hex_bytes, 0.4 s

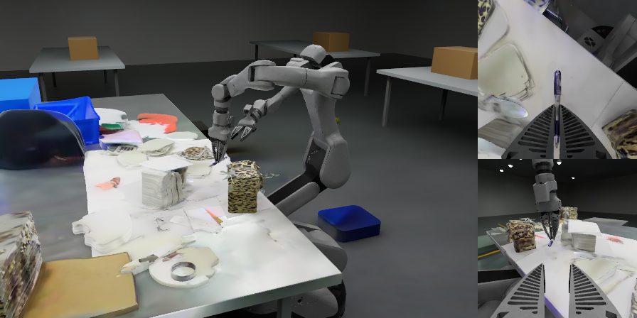R -9 674 2168, -40 28 -87, -91 1 42, 46. L -98 705 1923, -8 99 6, 85 10 -52, 6. Camera 821, 0 34 94, 100 0 0

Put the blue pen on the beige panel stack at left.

8008008008008008009E558081260C8A97F6796FD7
